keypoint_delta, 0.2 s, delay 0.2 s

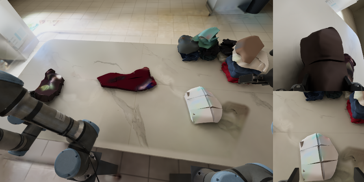R 455 440 316, 7 87 50, 99 -1 -12, 87. L -774 770 469, -40 55 73, 9 -77 63, 57. Camera 875, -3 84 54, 100 4 0

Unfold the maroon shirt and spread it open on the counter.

L491523485502496507499515482
